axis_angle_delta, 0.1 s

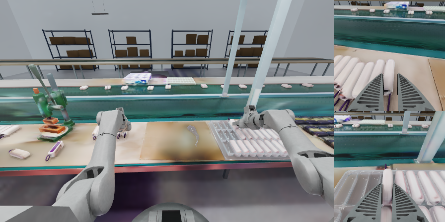R 546 -465 58, 80 -3 -60, -3 -100 0, 26. L 520 302 47, 75 18 -64, 23 -97 0, 36. Base. Camera -242 23 571, 89 -1 -46, -1 -100 0

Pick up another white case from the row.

right position: 0.1 -0.1 0.0; rotation: 0.06 0.97 -0.23 1.0; gripper: 2.1
left position: -0.2 0.0 -1.0; rotation: 0.10 0.83 -0.54 0.2; gripper: 3.1
base: 0.0 0.0 0.0
